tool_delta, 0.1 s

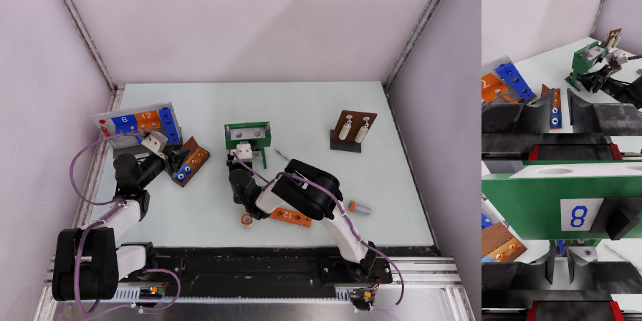R -19 896 554, -7 7 100, 100 0 7, 26. L -190 776 505, 62 4 79, 79 -2 -62, 27. Camera 960, -1 86 51, 100 1 0

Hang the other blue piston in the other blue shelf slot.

R500500500500500500501 L516531507480501502499
